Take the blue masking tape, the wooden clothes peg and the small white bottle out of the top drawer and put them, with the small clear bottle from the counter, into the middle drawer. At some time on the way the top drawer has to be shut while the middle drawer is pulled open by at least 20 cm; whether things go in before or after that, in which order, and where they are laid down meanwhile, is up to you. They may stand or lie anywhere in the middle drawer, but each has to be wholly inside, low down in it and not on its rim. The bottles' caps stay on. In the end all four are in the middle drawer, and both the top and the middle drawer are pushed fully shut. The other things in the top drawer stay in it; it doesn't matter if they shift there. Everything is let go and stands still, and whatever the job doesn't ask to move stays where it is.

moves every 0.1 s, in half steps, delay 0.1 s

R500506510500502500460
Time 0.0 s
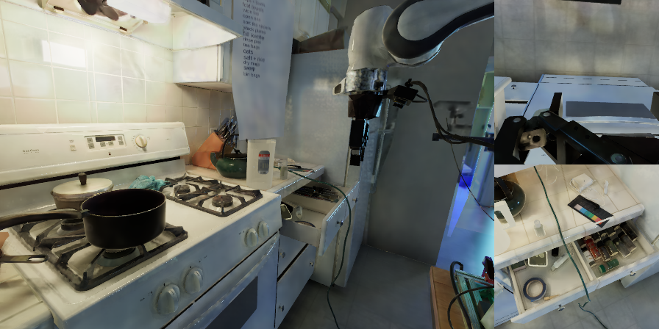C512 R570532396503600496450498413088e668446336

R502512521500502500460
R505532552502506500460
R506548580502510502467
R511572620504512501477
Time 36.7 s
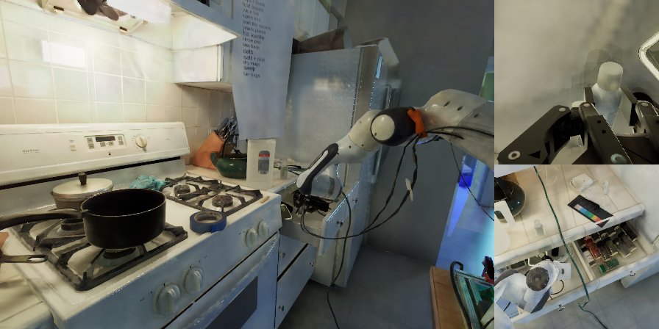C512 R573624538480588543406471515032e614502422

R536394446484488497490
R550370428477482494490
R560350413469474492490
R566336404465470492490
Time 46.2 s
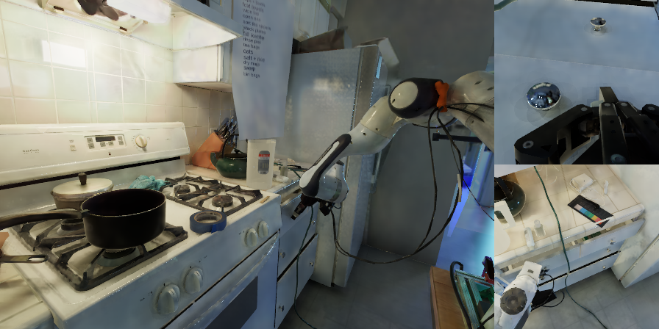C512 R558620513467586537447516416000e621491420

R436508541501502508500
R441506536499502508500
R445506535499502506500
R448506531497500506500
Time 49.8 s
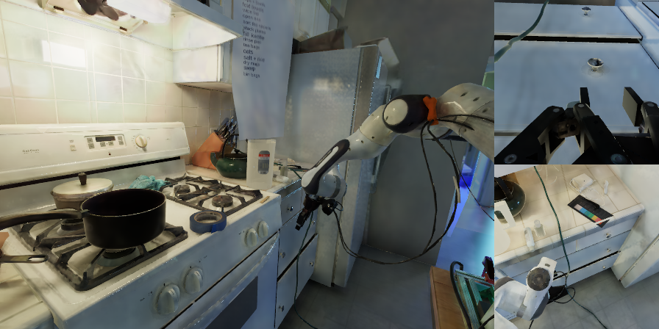C512 R568638515474595515447499415050e622504425

R449666513518502522505
R444634518523502520500
R447604525523502518500
R459568527518500515500
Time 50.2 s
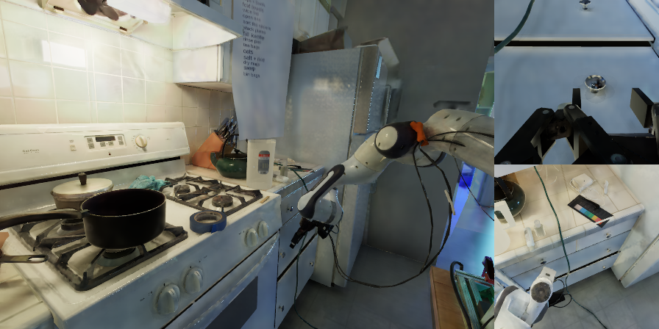C512 R562660514467591523445501416054e622522428

R467542525514500511500
R482522521509498508500
R489510516507498505500
R494504511506498503500
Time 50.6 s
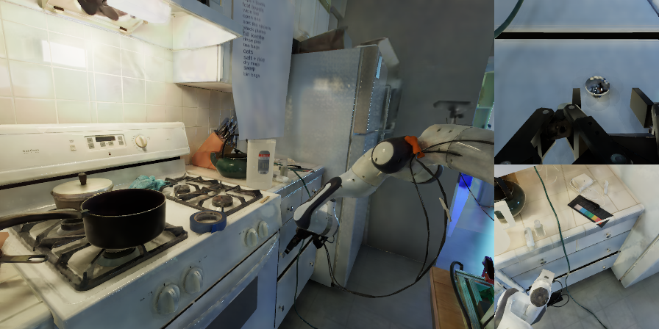C512 R559665516464589527444503417054e622532427

R495504505
R496506501
R496508499
R498508498
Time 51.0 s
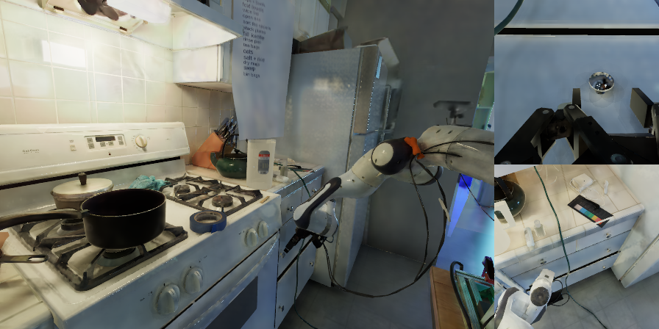C512 R558665517463589528445504417054e622533427

R500506498
hold
hold
hold
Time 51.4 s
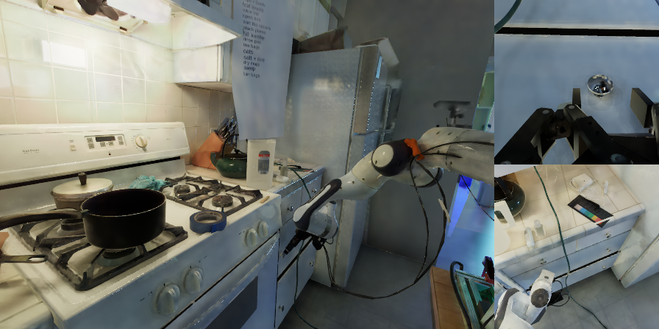C512 R558666517463588529445504416054e622534427

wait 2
R498506500
R496512501
R491526506
R486538508
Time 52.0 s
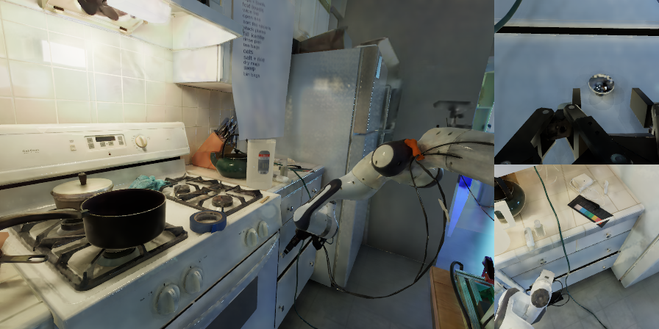C512 R558666518462588529445504417054e622536427

R482546509
R478548508
R480542511
R484536511
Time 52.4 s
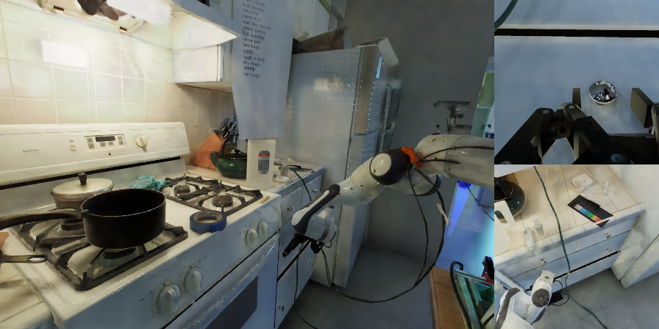C512 R556671518462588529445504417054e621541426

R488526512
R490520508
R493514507
R495510503
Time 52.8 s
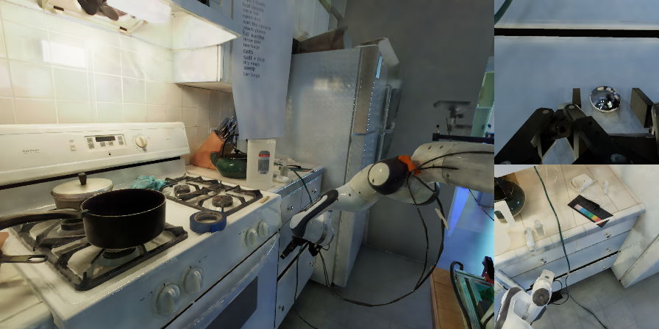C512 R555674520461587530445504417054e620547423

R496508501496498497494
R498506500496498497494
R498506498496498497489
R497506495496498497494
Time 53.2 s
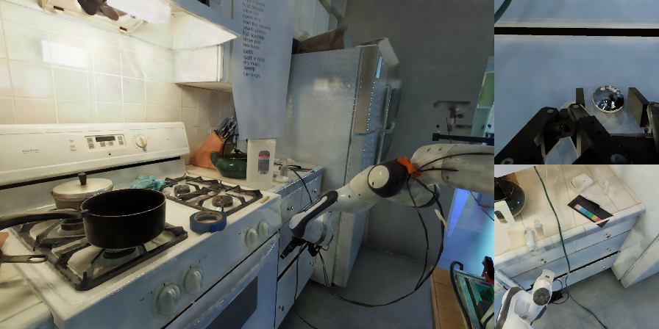C512 R555675520461587530445504417048e619549423

R497506495496498497489
R498504498498500498494
R500502500498500498491
R500502500
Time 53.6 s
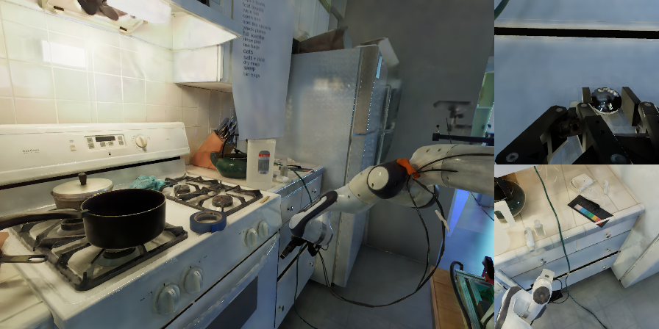C512 R554675520462588528446504416036e619549422

R502502500498502500492
hold
R502502500500502500469
R502502500500502500469e491500496
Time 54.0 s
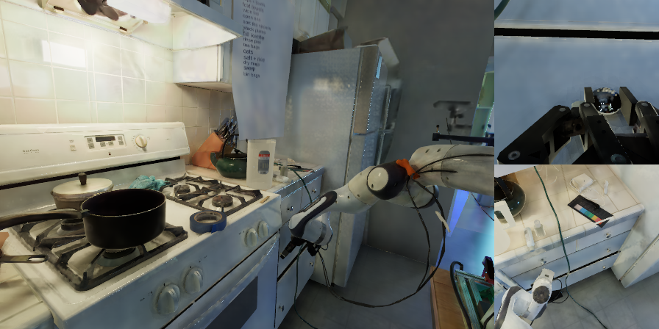C512 R554675520462588528446504416032e618550422

R502502500500502500469
hold
R511502494
R523500488
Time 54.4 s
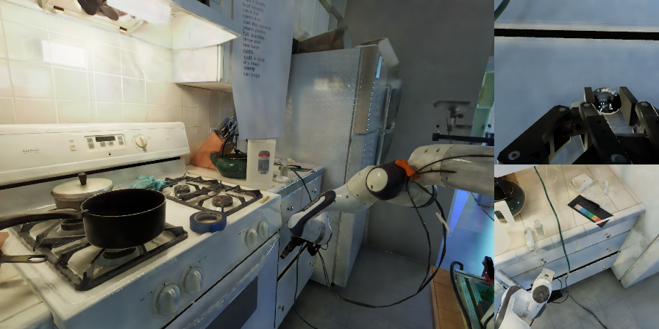C512 R554675520463589528446504416032e618549422

R546500472498502498490
R569500458
R601500437495502493490
R628500420494500491490
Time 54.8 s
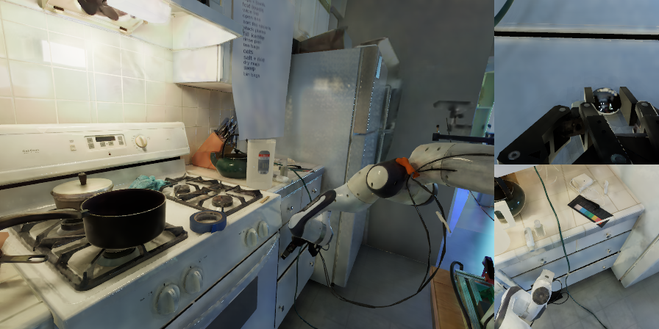C512 R557675518463588528446504416032e620546424

R649500405490500488490
R665500396490500488490
R675500389488500486490
R679500386488500486490
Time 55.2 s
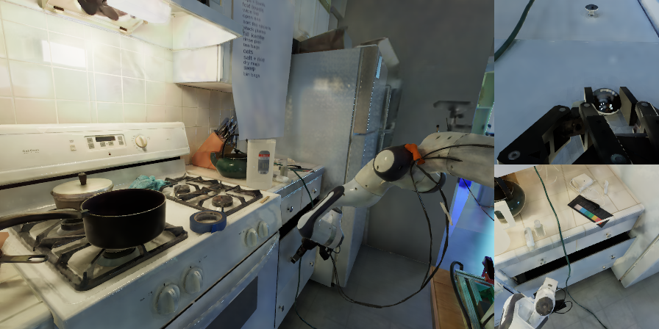C512 R570675509465590526446504416032e627536428

R679500386488500486490
R679500386488500486490
R677500388491500484490
R673500389491500484490
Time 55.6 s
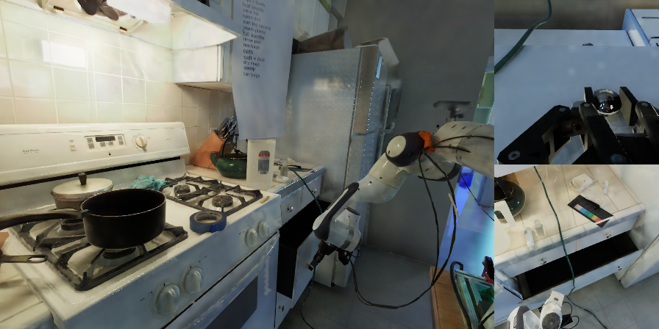C512 R589676497470593522446502416032e638526431

R670498393493500484490
R668498394493500484490
R661498397492500486490
R656498400494498487490
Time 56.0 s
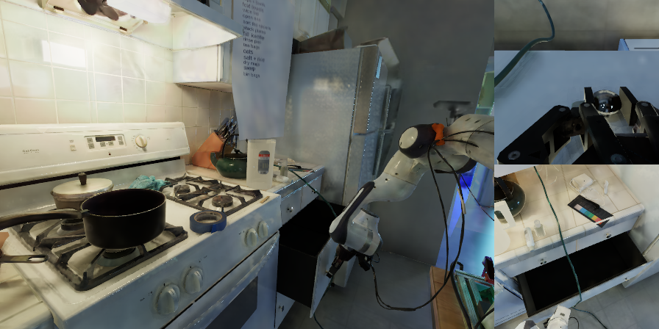C512 R606676486474595519445502416032e648520432

R645498408494498487490
R633498414494498487490
R619498424496498487490
R608498432498498489490
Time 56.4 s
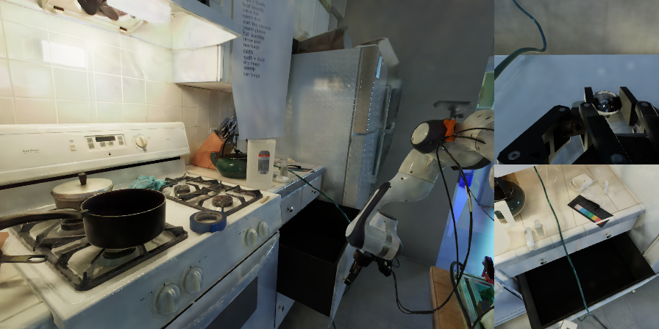C512 R621676477478596516445501416032e656517431

R594498440498498489490
R585498446499498492490
R573496454499498492490
R564496461499498492490
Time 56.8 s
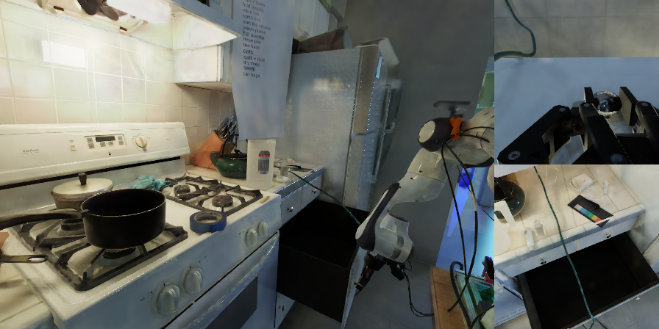C512 R629676471480597514445501416032e661515430

R550496468501498492490
R546496472501498494490
R539496477501498494490
R530496481501498494490
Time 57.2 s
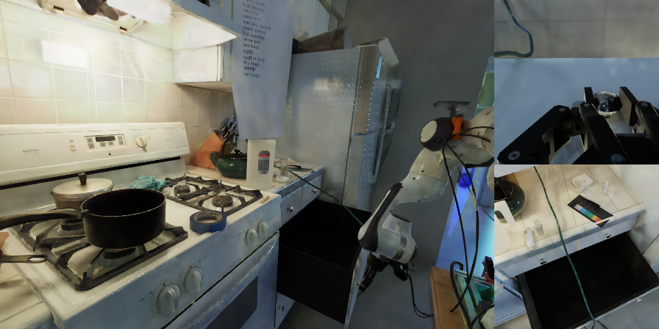C512 R630676471480597514445501416032e661514430

R521496487501498494490
R511496494501498494490
R511496494501498494523
R511496494501498494523
R511496494501498494523
R505494495501498496515
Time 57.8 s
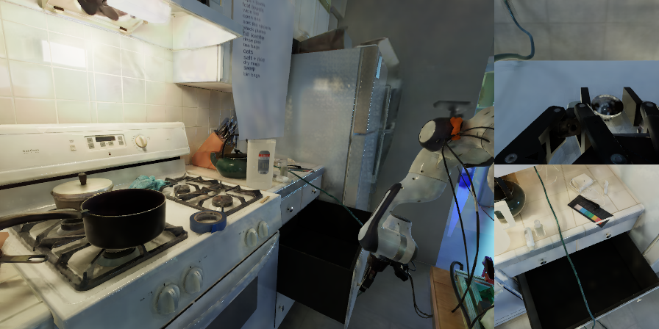C512 R632676470482597513446501416048e660514430

R496490499502500498506
R492488501
R496488501
R496488499
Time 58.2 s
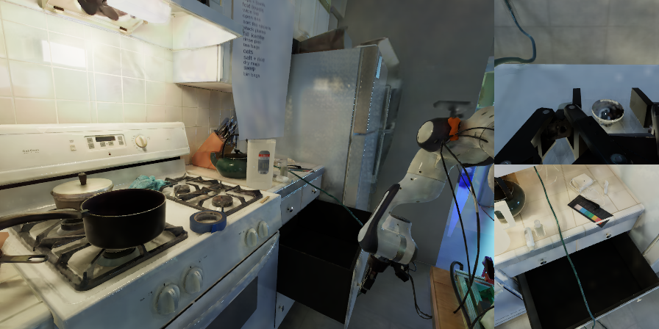C512 R632677470483598514445502416054e659514431

R498490498
R499490496
R499492496
R499494496
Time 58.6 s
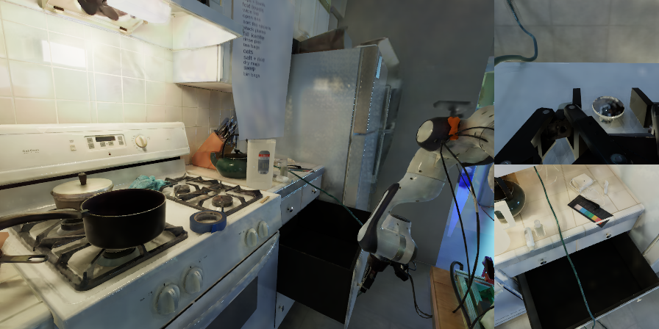C512 R632676470483597515445503416054e659514431

R501498496
hold
hold
hold
